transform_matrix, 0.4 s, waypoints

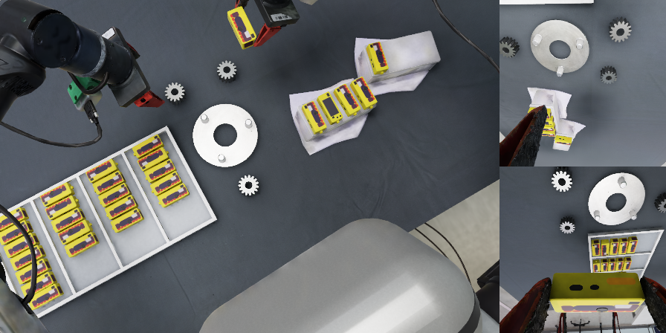R 503 -175 283, 4 41 -91, -99 16 3, 60. L 529 -1 243, -4 -33 -94, 100 -8 -2, 86. Camera 217 8 919, 15 -10 -98, -55 -84 0
right matrix: -0.160 -0.986 0.039 0.503 -0.897 0.162 0.411 -0.175 -0.412 0.031 -0.911 0.283; gripper: 0.060
left matrix: 0.065 0.997 -0.045 0.529 0.942 -0.076 -0.328 -0.001 -0.330 -0.021 -0.944 0.243; gripper: 0.086

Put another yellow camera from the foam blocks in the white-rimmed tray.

right matrix: -0.086 -0.996 0.017 0.527 -0.918 0.086 0.388 -0.037 -0.388 0.018 -0.922 0.220; gripper: 0.047
left gripper: 0.087
